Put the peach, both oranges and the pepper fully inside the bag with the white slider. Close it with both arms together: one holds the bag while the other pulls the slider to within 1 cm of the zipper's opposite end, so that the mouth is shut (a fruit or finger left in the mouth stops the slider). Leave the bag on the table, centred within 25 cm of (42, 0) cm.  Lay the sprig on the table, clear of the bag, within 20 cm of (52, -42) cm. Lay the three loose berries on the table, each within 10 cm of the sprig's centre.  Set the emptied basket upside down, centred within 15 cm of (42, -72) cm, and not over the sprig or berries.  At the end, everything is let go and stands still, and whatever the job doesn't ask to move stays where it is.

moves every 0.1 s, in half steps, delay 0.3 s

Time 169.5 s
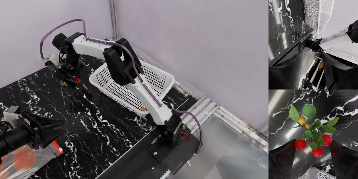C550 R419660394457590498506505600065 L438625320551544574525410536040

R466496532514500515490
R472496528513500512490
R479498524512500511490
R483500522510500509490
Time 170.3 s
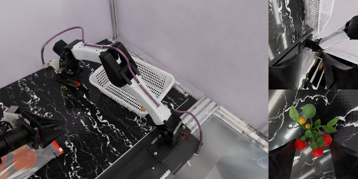C550 R416668396456590499506504600065 L438625320551544574525410536040

R499498513
R501498511
R501498511
R501498511504500501521
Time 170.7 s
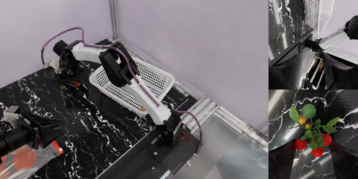C550 R415668396455589500506503600065 L438625320551544574525410536040

R501498511504500501521
R501498511504500501520
R499494513
R496490513506500503500
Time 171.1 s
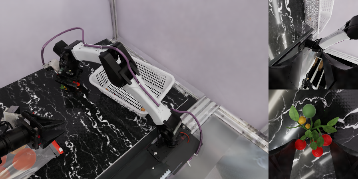C550 R415669396455590499506504600083 L438625320551544574525410536040

R496490513504500504500
R495490512504500504500
R495490509
R496492504
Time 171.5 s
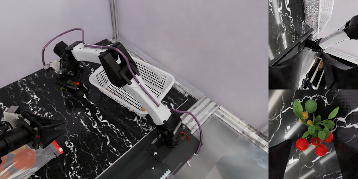C550 R415670396456590500506503600085 L438625320551544574525410536040

R497492503
R499492501
R499492501
R499492501
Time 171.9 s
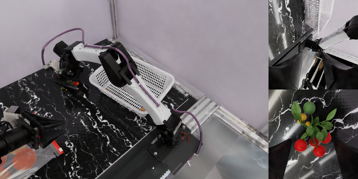C550 R415669397455589501506502600085 L438625320551544574525410536040

R499492501
R499492499
R499494499
R497494500
R499494501
R499494501
R499494501
R495448503505500510500
R489400506511500518500
R500358503514500526500
R513326498516500530500
R535330491513496530500
R549352490509492529500
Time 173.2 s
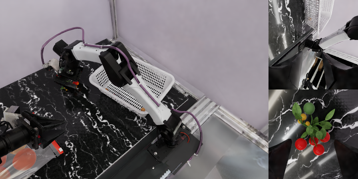C550 R414663398452588503506500600085 L438625320551544574525410536040

R567406488500486521493
R577448486491480516493
R569476484489478512494
R573490479486474509491
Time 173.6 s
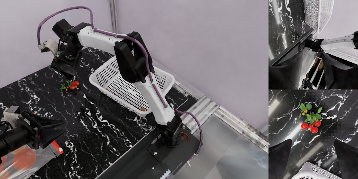C550 R419639397441580509505492600084 L438625320551544574525410536040

R575494473486472509491
R585496469485470508494
R569496471486474506500
R572498468485474505491
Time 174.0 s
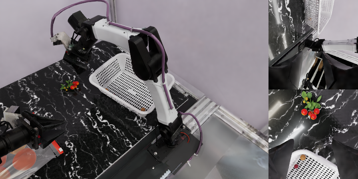C550 R433633397436577502498495600071 L438625320551544574525410536040

R575502465482472505491
R591508461479472503493
R579506463480476504500
R582502466482474505491
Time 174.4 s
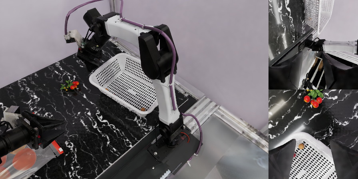C550 R444632397434575495489498599062 L438625320551544574525410536040

R582500463483472507491
R590500463482470508494
R570502464482476508500
R567514474489474509492
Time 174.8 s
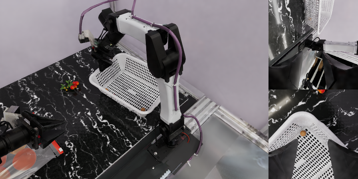C550 R456632397435574487481500598053 L438625320551544574525410536040

R560526481495472512492
R544524478495476512494
R525546485495482512500
R502566489498486511500
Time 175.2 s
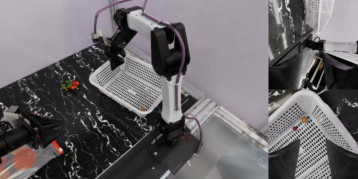C550 R468633399435573481471499596046 L438625320551544574525410536040

R489574488498488511500
R484570485496490510500
R481558483492494509500
R480554477489496506500
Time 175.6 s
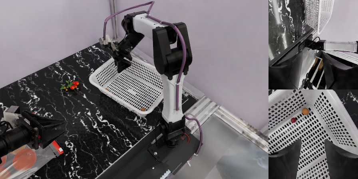C550 R473641399435573479466497594046 L438625320551544574525410536040

R483550471485496505500
R483546468483496504500
R484542470482498505500
R487542470480498504500
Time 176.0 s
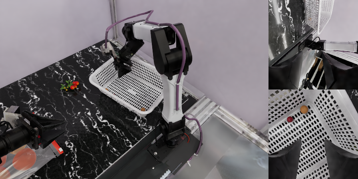C550 R472648399435573480464494593046 L438625320551544574525410536040

R488542468479498503500
R487540467479498503500
R487540464477498501500
R490538464477500501500
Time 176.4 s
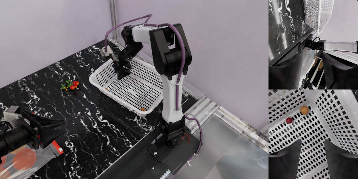C550 R472651399435573480464493593046 L438625320551544574525410536040

R490532467479500503500
R494528468479500503500
R493522469479500503500
R493520469479500503500
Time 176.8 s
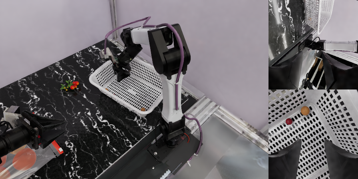C550 R471653398435573479463494593046 L438625320551544574525410536040

R493522469479500503500
R493520469479500503500
R494520471482500502500
R496512478486500501500
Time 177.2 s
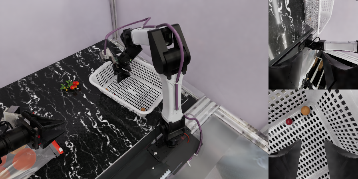C550 R471653398435572478463495593046 L438625320551544574525410536040

R496504486492500500500
R498498496
hold
hold
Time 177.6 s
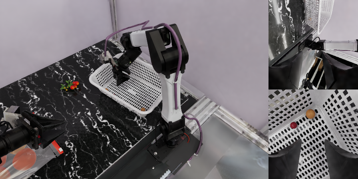C550 R470656395434570473463501593046 L438625320551544574525410536040

hold
hold
R502498504
R502498504
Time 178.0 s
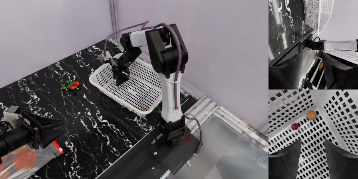C550 R470656394434570472463502593046 L438625320551544574525410536040

R500498506
R500498506
R500498506
R498498493497490497500
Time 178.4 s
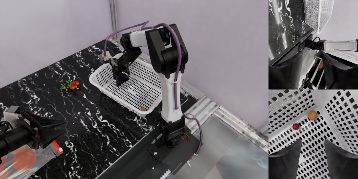C550 R470656394434570472463503593046 L438625320551544574525410536040

R498500482491480495500
R488502486497470497500
R480508490501464501500
R463514491509468505500
R450520493515474508500
R444526482513484506500
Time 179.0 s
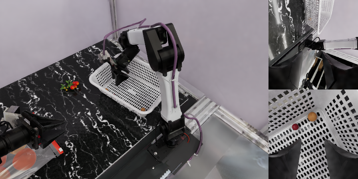C550 R468656394437570465455504589046 L438625320551544574525410536040

R442530480510490507500
R455532481507496504500
R475538483
R488540489500502500500
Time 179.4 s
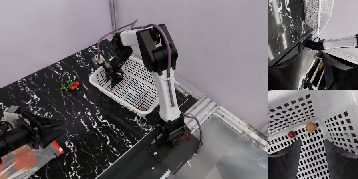C550 R460658392440570461444499583046 L438625320551544574525410536040

R497538495
R500534494499502499500
R500534492
R499532489497502497500
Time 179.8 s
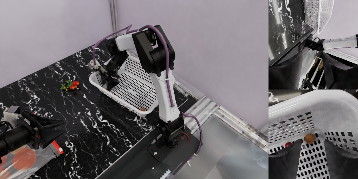C550 R457662390440570461444499583046 L438625320551544574525410536040

R499532489
R499530489
R504524487497500497500
R505518486496500496500
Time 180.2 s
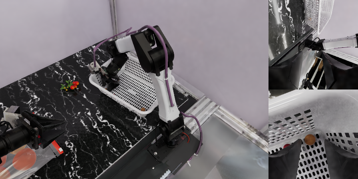C550 R457665389440570461445499583046 L438625320551544574525410536040

R504514487
R505514488
R504512490
R502512491
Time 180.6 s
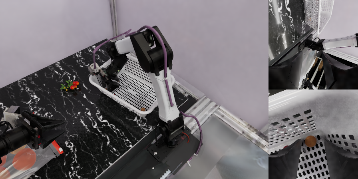C550 R457667389440570460445500583046 L438625320551544574525410536040

R502512491499500499461
R502512491499500499461
R502510491499500499472
R504510493499500499486
R505510491500500497486
R505510494500500497486
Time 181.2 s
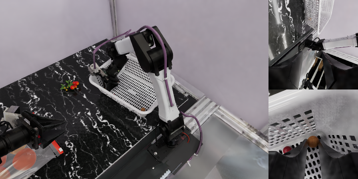C550 R457667388440569460445501583021 L438625320551544574525410536040

R507510495
R507510495
R507508495
R508508497500500494490
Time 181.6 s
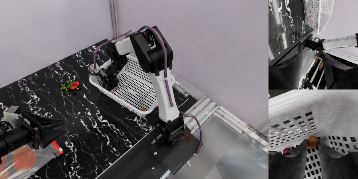C550 R457667388439568460445500583021 L438625320551544574525410536040

R508508497500500494490
R508508497500500494490
R508508497500500494490
R508508497500500494490
R508508497500500494490
R508508497500500494490
R508508497500500494490
R508508497500500494490
R508508497500500494490
R518462486495500490490
R527416476489498488490
R531370471486498485490
R529330477491500489490
R516348491
R510348501506500503490
R505356510510502504490
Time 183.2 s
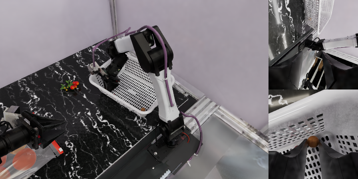C550 R459659385444569454445510583021 L438625320551544574525410536040

R473366533519510509490
R449378545526520513490
R430410536523534510490
R413426534522544509490
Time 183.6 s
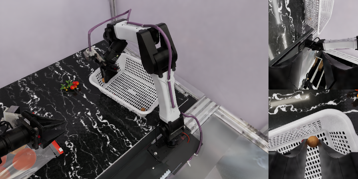C550 R458642386443570457445507583021 L438625320551544574525410536040

R427434534520540510490
R423440535519546512490
R421446537515552511490
R431450535513546512490
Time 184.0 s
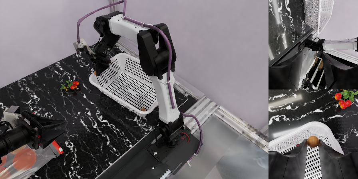C550 R449635388439572467455502589021 L438625320551544574525410536040

R418444531515548513490
R414444533514554515490
R428446535514548515490
R418446534512550514490
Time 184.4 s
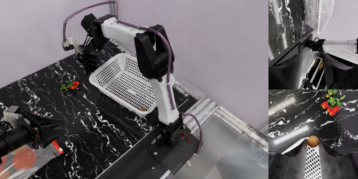C550 R438635389435573480472501596021 L438625320551544574525410536040

R413450537512556514490
R429452541512548514490
R416456540512550514490
R413456540511556512490
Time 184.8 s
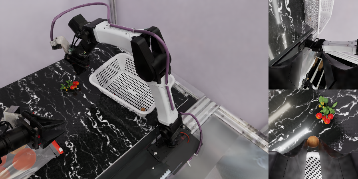C550 R428633388433574494491500600021 L438625320551544574525410536040

R407466540510560507490
R408480528507558501490
R418498523503550500490
R428512524501546499490
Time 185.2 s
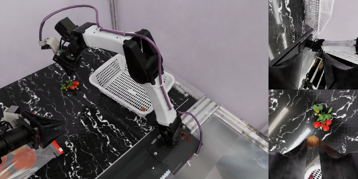C550 R416635389436576510515500599021 L438625320551544574525410536040

R456504528503536500490
R466514529503526500490
R470520524503518500490
R463520526504514504490
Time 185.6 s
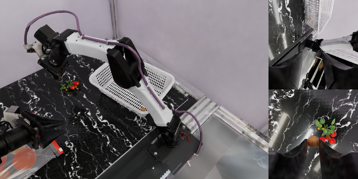C550 R403642388442579519532501595021 L438625320551544574525410536040

R460534523504510501490
R461542519504508501490
R459538522504506501490
R467516524506506505490
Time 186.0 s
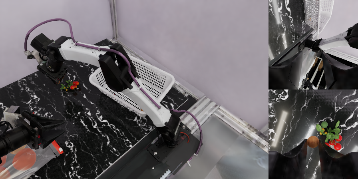C550 R401651388447583519537502593021 L438625320551544574525410536040

R467504527509504508490
R472494528509504511490
R468490530512504514490
R463488532512504514490
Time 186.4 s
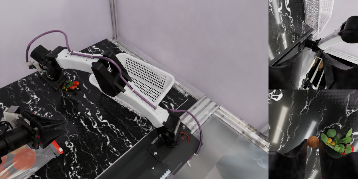C550 R398664387452586517538503592021 L438625320551544574525410536040

R465486530514504515490
R468480530512504516490
R472482528512504514490
R476490527511504512490
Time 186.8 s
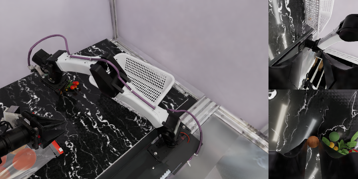C550 R397669387454587516538503592021 L438625320551544574525410536040

R480494525509504511490
R484496524509504508490
R491498519509504505490
R497498519507504504490
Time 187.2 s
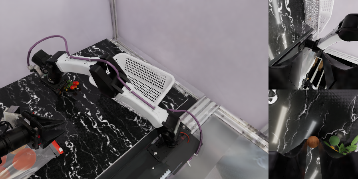C550 R396669388452586517538503592021 L438625320551544574525410536040

R497498519507504504490
R497498519506504503514
R497498519506504503512
R498498517506504503511
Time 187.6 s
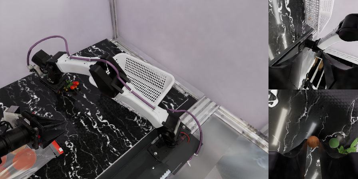C550 R395669388450585518538503592021 L438625320551544574525410536040

R497492519506504503500
R497494519506504503500
R497494516506502503500
R496492513
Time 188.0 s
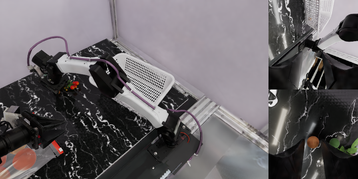C550 R395669388450585518539503592032 L438625320551544574525410536040

R496494510
R493492507
R493492505
R496494502
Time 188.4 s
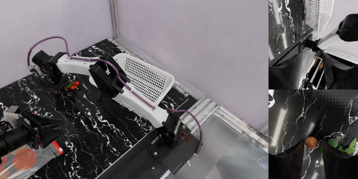C550 R395670389451585520540501592032 L438625320551544574525410536040

R496494502
R494494500
R497494500
R499496499
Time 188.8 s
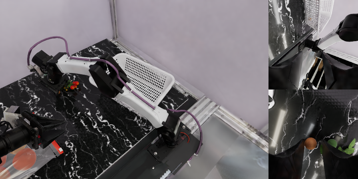C550 R395669389450584521540501592032 L438625320551544574525410536040

R499496499
R499496499
R499496499
R500496500
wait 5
R493448502503500508500
R486400506508500518500
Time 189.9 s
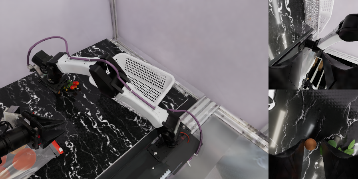C550 R394669390450584521539501592032 L438625320551544574525410536040

R496354504511500526500
R496358504511500526500
R506326503512500532500
R519328503512494532500
R542346498507488528500
R565376494503478521500
R573398493502470518500
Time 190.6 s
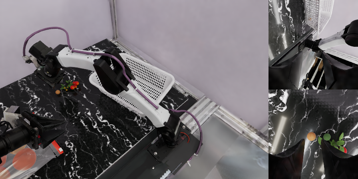C550 R395653389442578524539500592032 L438625320551544574525410536040

R558426493501472514500
R560450487499466510500
R564466482497462506500
R573476479497458503500
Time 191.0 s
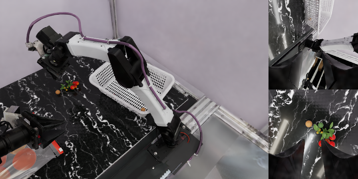C550 R407637389435574520531502595032 L438625320551544574525410536040

R583472483497458503500
R590470481497456500500
R592474475496456499500
R596480471494454497500
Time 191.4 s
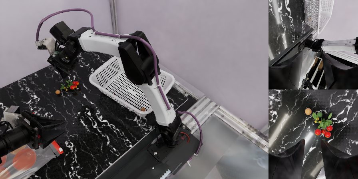C550 R415637389433574510518503598032 L438625320551544574525410536040

R600486466493454496500
R599488465491454495500
R601486462491454495505
R603486460490452496505
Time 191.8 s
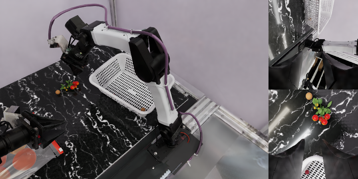C550 R430635390434575498499502600032 L438625320551544574525410536040

R601486459488454495500
R604486459488452495500
R604484459488452495500
R594478461490454499500
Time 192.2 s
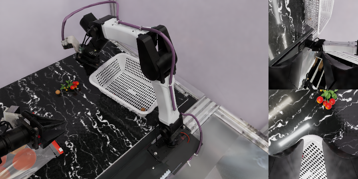C550 R444634390438577486482503598037 L438625320551544574525410536040

R593472465492452500500
R593470468493450502500
R583472470493454502500
R581490479496454504500
